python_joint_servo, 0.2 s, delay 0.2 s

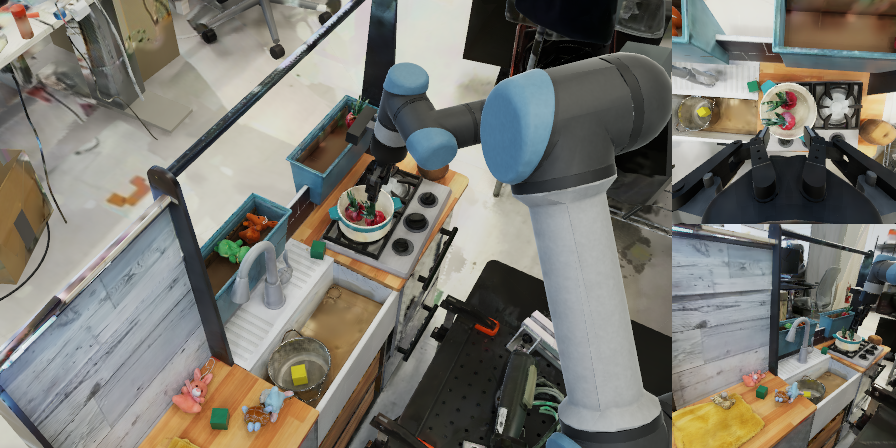R joints -218 -45 88 -137 -84 -45, 655 -307 282, 13 4 -99, 13 -99 -2, 52. Camera 214 539 1269, 35 -55 -76, -84 -54 0
arm.servo_j([-3.803, -0.790, 1.534, -2.391, -1.463, -0.786])
arm.gripper.move(0.052)

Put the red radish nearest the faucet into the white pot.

arm.servo_j([-3.819, -0.945, 1.641, -2.427, -1.437, -0.667])
